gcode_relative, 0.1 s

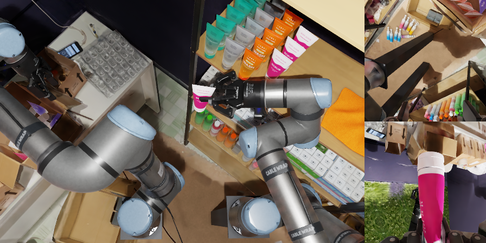R 326 -11 659, 13 93 -35, -99 14 0, 25. L 405 481 512, -29 -33 -90, 93 13 -35, 69. Camera -12 64 1463, 31 -1 -95, -1 -100 1

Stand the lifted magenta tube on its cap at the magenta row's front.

T1 G91 G1 X5.2 Y-28.1 Z0.2 A-0.1 B-0.1 C-5.2 S0.0
T2 G91 G1 X-3.4 Y24.9 Z-14.0 A1.1 B1.9 C2.9 S68.9
